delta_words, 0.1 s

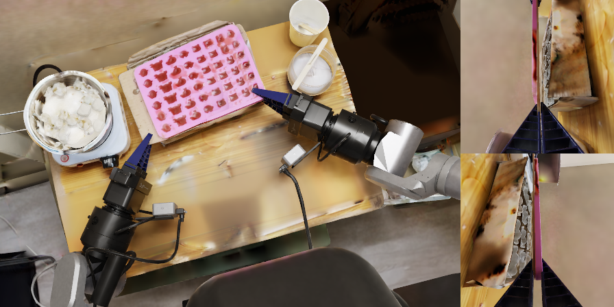R 51 849 267, -91 11 40, -9 -99 7, 12. L -158 865 180, 41 3 91, 9 99 -7, 4. Camera 946, 0 99 17, 100 0 0

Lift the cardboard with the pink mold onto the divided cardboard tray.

R down 2 away 4 tipnear 1 tipright 1 close 12 L right 1 down 5 away 1 tipnear 1 tipright 1 close 4
